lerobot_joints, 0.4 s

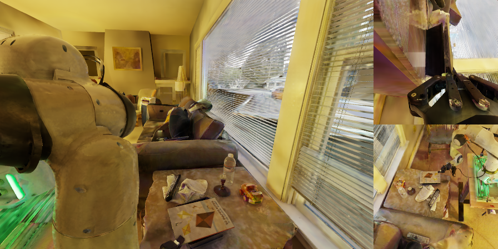R joints -40 88 -11 -95 99 79 -91, 438 -132 59, 77 64 1, 0 -1 100, 5. Camera 357 -489 587, 24 93 -28, 97 -25 2
{"j1.pos": -39.7, "j2.pos": 87.9, "j3.pos": -10.7, "j4.pos": -95.2, "j5.pos": 99.4, "j6.pos": 78.8, "j7.pos": -90.6, "grip.pos": 6}

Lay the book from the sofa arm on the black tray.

{"j1.pos": -39.9, "j2.pos": 88.4, "j3.pos": -10.6, "j4.pos": -94.6, "j5.pos": 99.1, "j6.pos": 79.5, "j7.pos": -90.4, "grip.pos": 0}
